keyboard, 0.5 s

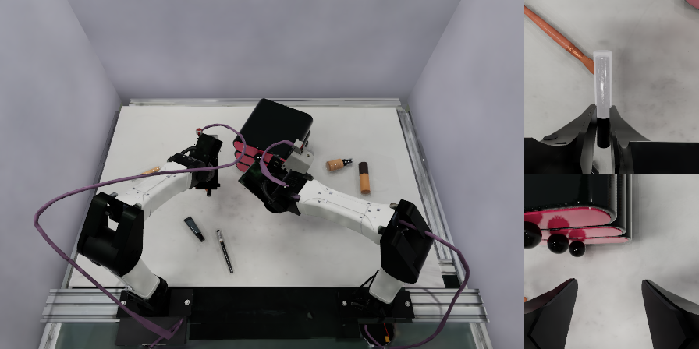R 50 799 453, 20 60 78, 87 26 -42, 59. L -169 876 491, -2 86 50, 100 1 1, 14. Camera 965, 0 86 51, 100 0 0

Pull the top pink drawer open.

R> a33 r28 w19 L> a5 r39 w48 e12 x14
